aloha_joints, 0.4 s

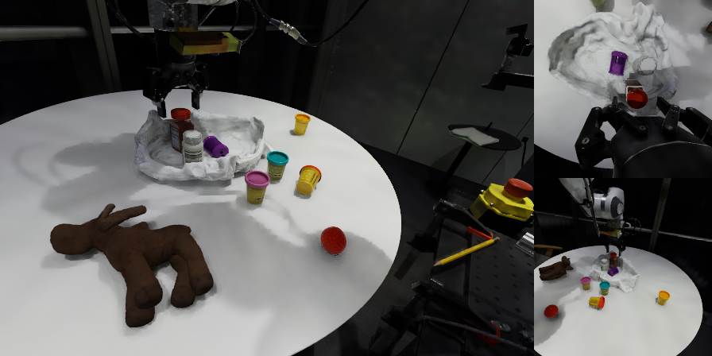R joints 6 62 4 -54 -5 118 10, 777 118 105, 0 0 -100, 0 100 0, 83. Camera 287 464 351, 45 -69 -57, -78 -61 13
[0.110, 1.086, 0.076, -0.943, -0.087, 2.051, 0.173, 0.99]

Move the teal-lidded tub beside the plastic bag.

[0.092, 0.917, 0.083, -1.143, -0.084, 2.082, 0.176, 0.99]
